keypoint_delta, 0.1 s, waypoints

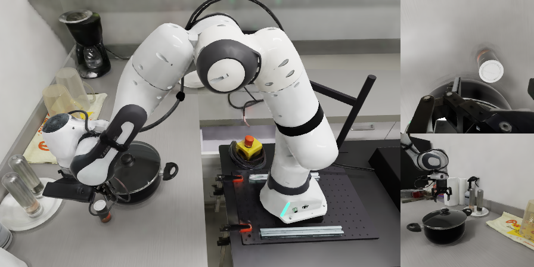R -345 786 506, 3 100 1, -99 3 16, 88. Camera 929, 0 70 72, 100 0 0

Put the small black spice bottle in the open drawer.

R499548504491502502499498496
